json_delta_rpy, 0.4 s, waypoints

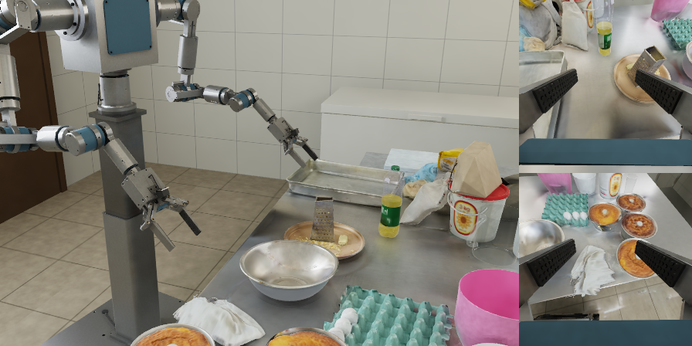R 628 -412 265, 74 -2 -67, -1 -100 1, 93. L 578 397 222, 75 1 -66, 2 -100 0, 92. Base. Camera 1369 -1292 862, -49 80 -34, 86 52 0

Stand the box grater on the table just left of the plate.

{"left": {"position": {"x": 0.0, "y": 0.1, "z": 0.0}}, "base": {"forward": 15.1, "left": -12.3, "turn_left": -0.9}}
